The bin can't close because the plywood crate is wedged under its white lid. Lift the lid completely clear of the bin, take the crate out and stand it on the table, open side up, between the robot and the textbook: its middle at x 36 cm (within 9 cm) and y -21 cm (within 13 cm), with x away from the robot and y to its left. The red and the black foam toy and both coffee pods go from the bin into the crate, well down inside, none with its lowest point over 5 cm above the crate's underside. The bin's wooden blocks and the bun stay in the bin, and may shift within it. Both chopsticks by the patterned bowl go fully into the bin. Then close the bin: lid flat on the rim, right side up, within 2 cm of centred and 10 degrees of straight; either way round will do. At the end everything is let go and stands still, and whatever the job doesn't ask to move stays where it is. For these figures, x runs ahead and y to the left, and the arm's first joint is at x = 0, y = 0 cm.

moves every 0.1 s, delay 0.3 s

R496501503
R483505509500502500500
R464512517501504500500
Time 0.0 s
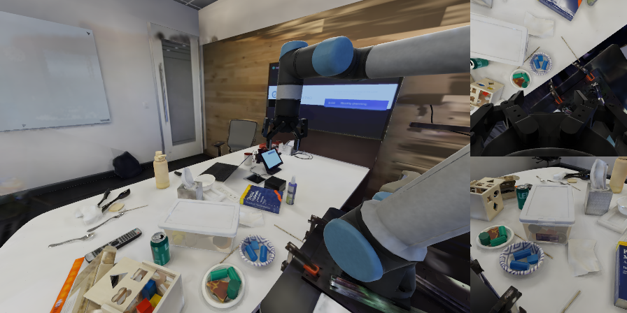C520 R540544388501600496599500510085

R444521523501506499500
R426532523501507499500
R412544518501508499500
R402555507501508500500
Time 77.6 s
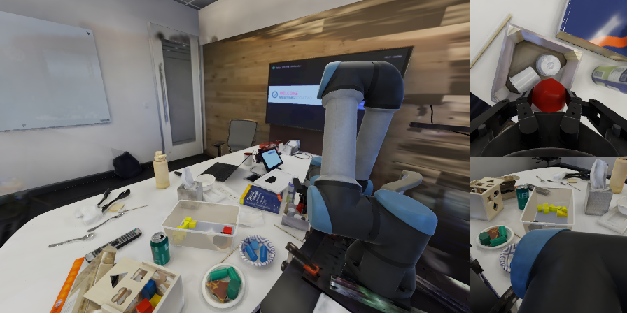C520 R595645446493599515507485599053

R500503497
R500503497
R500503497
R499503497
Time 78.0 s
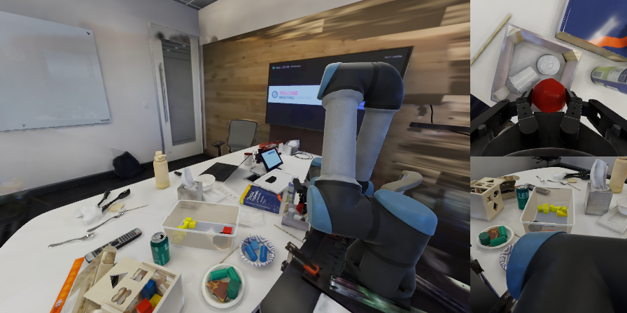C520 R595645446493598517507484598053

R499503497
R500503497
R500503497
R499503497
R499503497
R499503497
R499503497
R499502497499500500523
R499501497499500500523
R499498497499500500523
R500496497499500500519
R500492498500500500507
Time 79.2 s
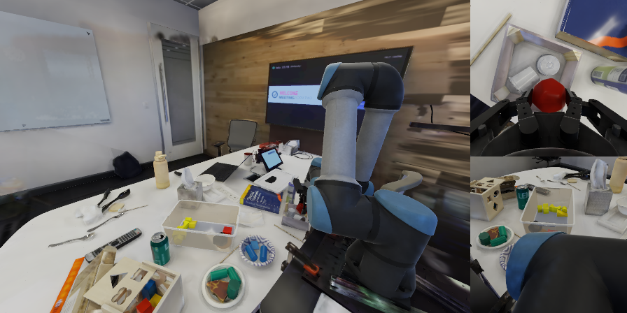C520 R595645446493598517507484598055

R500490499
R500493499
R500497499
hold
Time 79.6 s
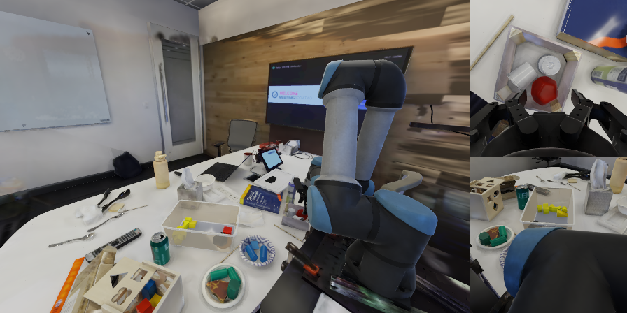C520 R595644446493598516507484599076

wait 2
R496500501499499500500
R487500504498495499500
R472500508497489499500
R455499510496483498500
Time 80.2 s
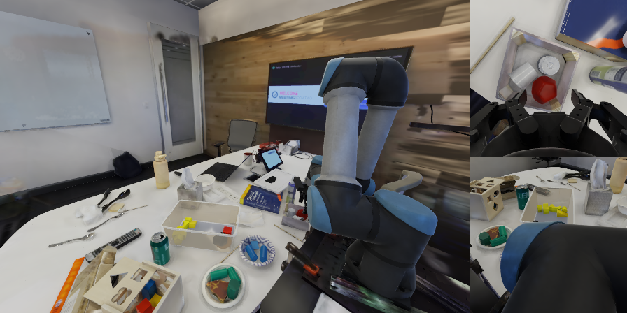C520 R594642446493598516507484599076

R439497511494478497500
R425494509493473496500
R413490504493469496500
R402486495493466495500
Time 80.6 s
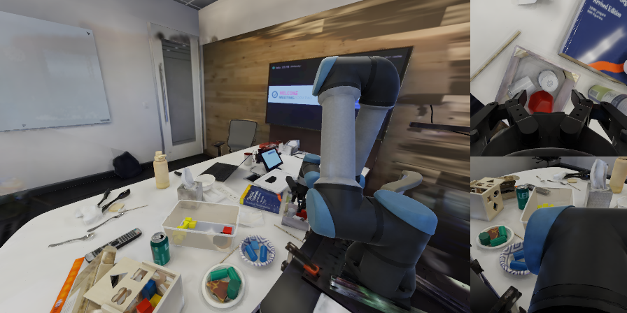C520 R580643448492599509488490599076

R394481485493465494500
R390476474493464493500
R390471461493463493500
R393468450494463493500
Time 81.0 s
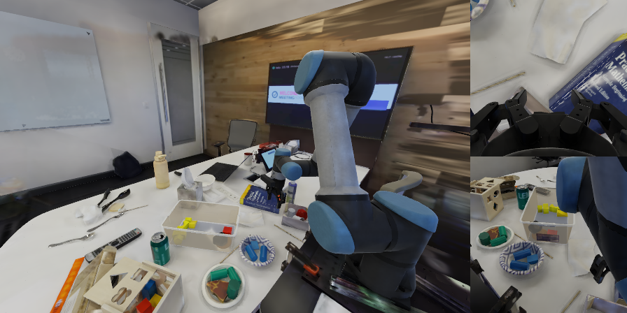C520 R551639448496600498454500589076

R400465440495464492500
R410464434496467492500
R423464432496469493500
R437467435497473494500
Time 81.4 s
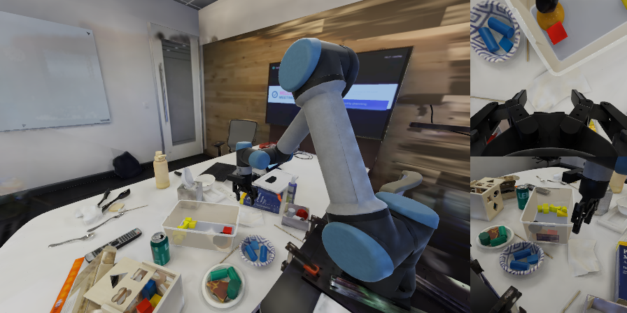C520 R511629433509599489420513558076

R450471442498478495500
R464477455499484496500
R478484472499490498500
R490492488500495499500
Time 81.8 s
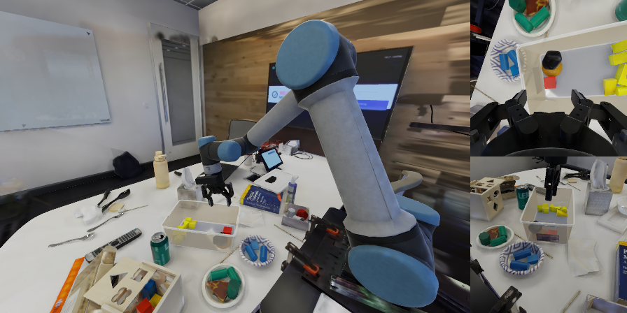C520 R484617410522597490406524524076

R496496497
R498498500
R498498500
R498498500
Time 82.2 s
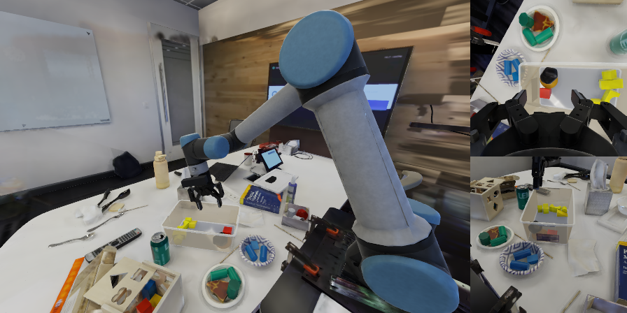C520 R477613400526596491404527512076

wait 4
R502512500
R507543500
R516580497
R526601493
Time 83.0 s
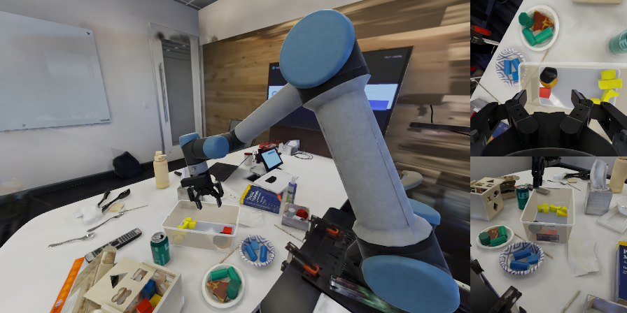C520 R477613400526596492404527512076

R531595489
R526567490
R515533494
R507511498
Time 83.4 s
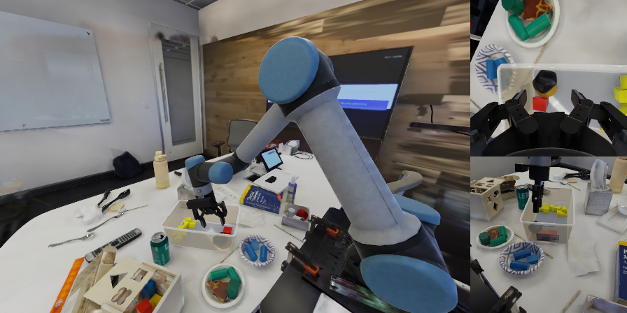C520 R483643398525596492404526512076

R504504499
R504504499
R503503500
R502502500
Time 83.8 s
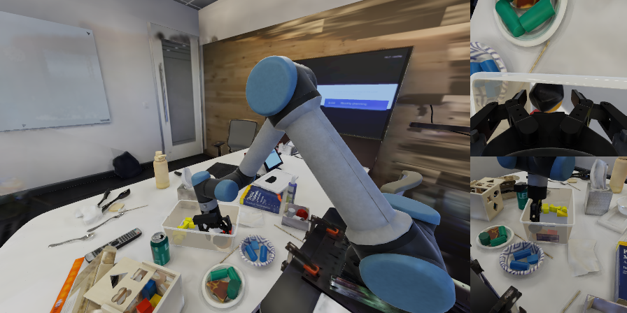C520 R486650397525596492404526512076

R501501500
hold
hold
R501501500500499500460
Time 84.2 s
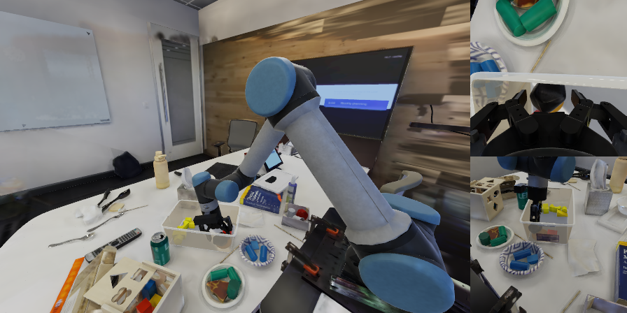C520 R487651396526596492404527512076

R501501500500499500460
R500500500500500500460
R500500500500500500460
R500500500500500500460
R499500500500500500460
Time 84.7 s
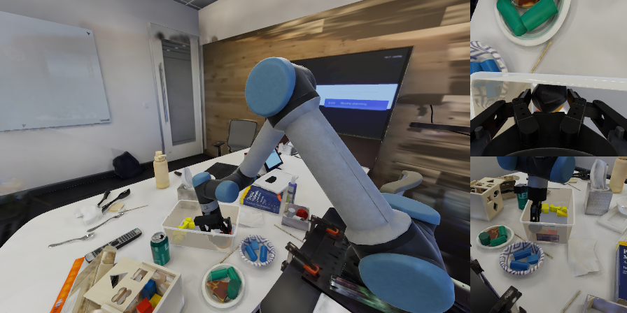C520 R487651396526596492404527511059

R499500500500500500460
hold
hold
hold
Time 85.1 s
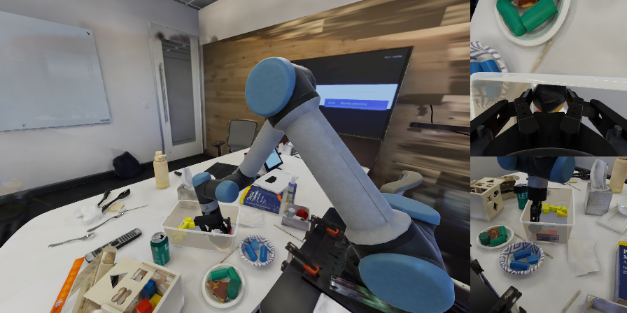C520 R487651396526596492404527512056

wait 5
R501490503499500501490
R506467509499499503490
R513439516498498507490
R519423518498497509490
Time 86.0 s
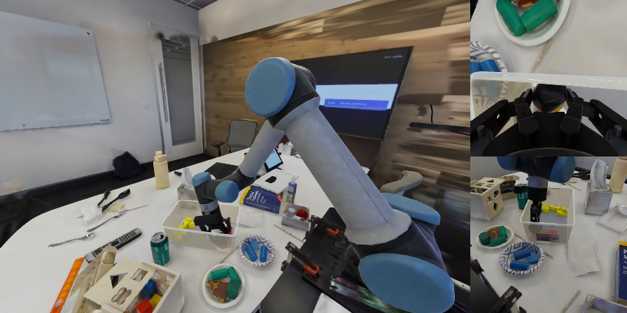C520 R487651397526596492404527511056

R521427515499497509490
R517448509500498506490
R509474504500499503490
R503491502
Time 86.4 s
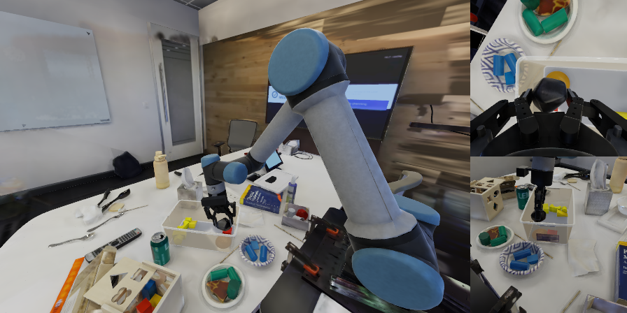C520 R492631401519598490402519508056

R501498501
R500498501
R500498501
R500498501
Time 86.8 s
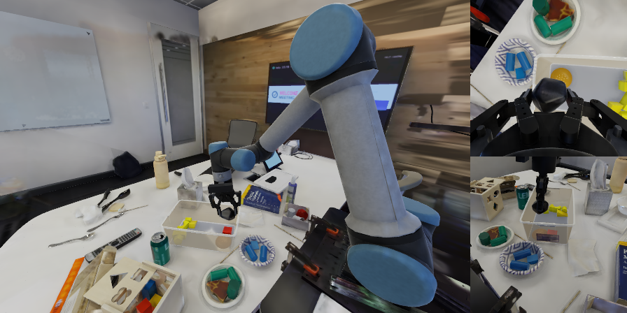C520 R495622402515598490401516506056

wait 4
R503500503
R510500510499500501490
R521501521497499502490
R533502531496498503490
R544503538496498504490
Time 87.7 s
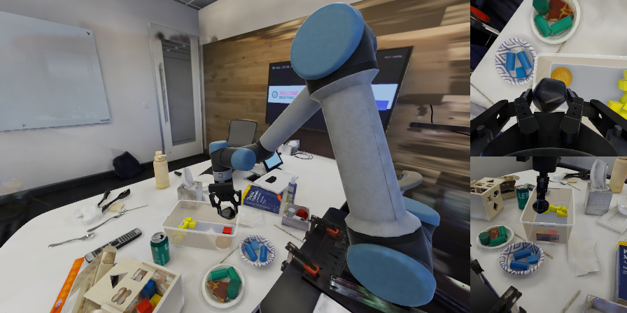C520 R496622404515598490401515506056

R553503541495498506490
R561503542495498507490
R568503541495497509490
R573503538497497509490
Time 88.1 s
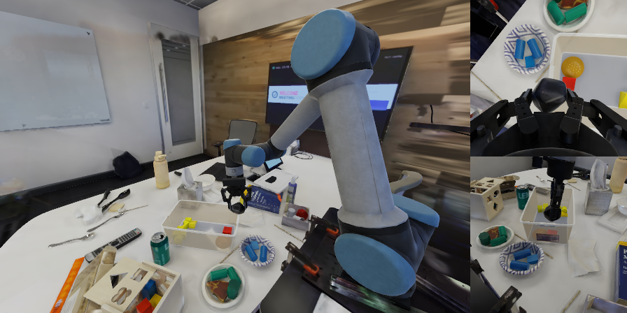C520 R509622415511598485401511504056

R575503534497497510490
R575503528499497510490
R573503522500497510490
R569502516501497510490
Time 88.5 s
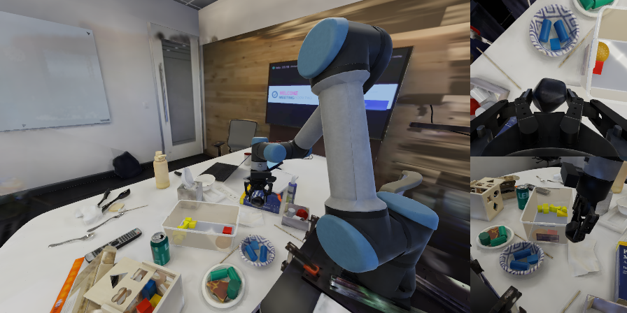C520 R534623429500598480400500500056

R562502511501498509490
R554502506502498508490
R544502503502499506490
R533501501502499504490
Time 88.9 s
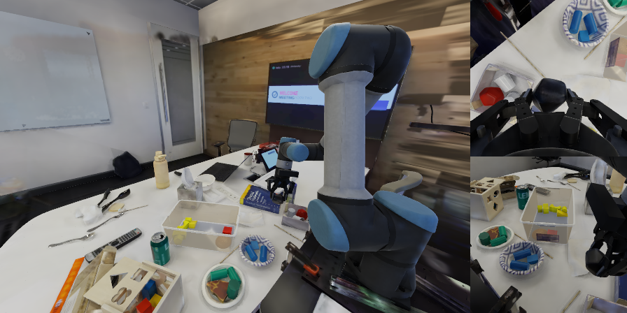C520 R563624437487597480401486496056

R520501500501499503490
R508500500
hold
hold
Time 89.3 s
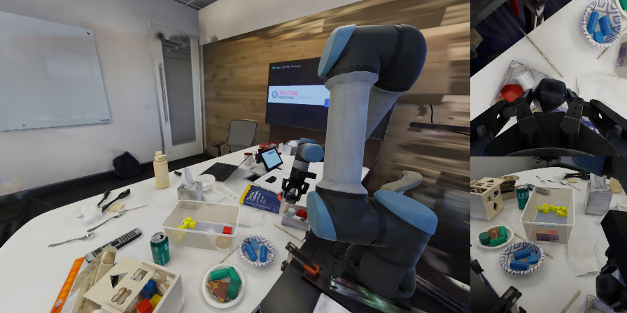C520 R576625438482597482402480495056

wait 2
R500514501
R500543502
R499569500499501500490
R499565497
